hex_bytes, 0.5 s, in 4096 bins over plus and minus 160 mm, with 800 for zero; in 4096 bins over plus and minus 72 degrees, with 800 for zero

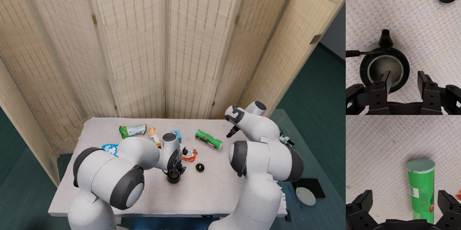R 417 950 726, -19 97 17, -67 0 -74, 85. L 44 1031 481, 15 98 -9, 83 -18 -53, 37. Camera 1134, 1 73 68, 100 -2 0

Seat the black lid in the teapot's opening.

800800800800800800003D1FBA68238DD82468791B
